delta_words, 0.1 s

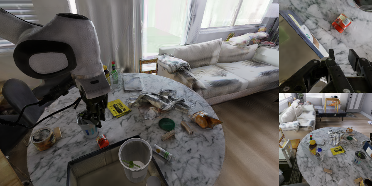R -145 378 353, 0 100 2, 22 -1 97, 31. Camera 576, 0 58 82, 100 0 0

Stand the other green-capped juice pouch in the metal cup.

R right 60 down 2 near 58 tipnear 1 cw 6 close 1
